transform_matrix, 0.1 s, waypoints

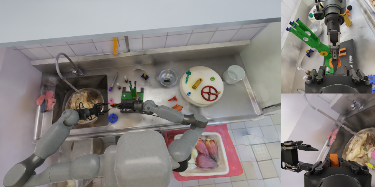R 392 168 184, 18 95 -24, 46 -30 -83, 18. L 371 188 224, 33 -71 -62, -85 6 -52, 47. Camera 75 -44 1285, 34 -2 -94, -10 -100 -2
right matrix: 0.868 0.463 0.181 0.392 -0.038 -0.301 0.953 0.168 0.496 -0.834 -0.243 0.184; gripper: 0.018
left matrix: -0.405 -0.853 0.328 0.371 -0.701 0.060 -0.710 0.188 0.586 -0.518 -0.623 0.224; gripper: 0.047

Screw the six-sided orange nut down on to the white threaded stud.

right matrix: 0.898 0.342 0.276 0.390 -0.101 -0.450 0.887 0.168 0.427 -0.825 -0.369 0.186; gripper: 0.000
left matrix: -0.434 -0.851 0.296 0.373 -0.767 0.177 -0.616 0.181 0.472 -0.494 -0.730 0.244
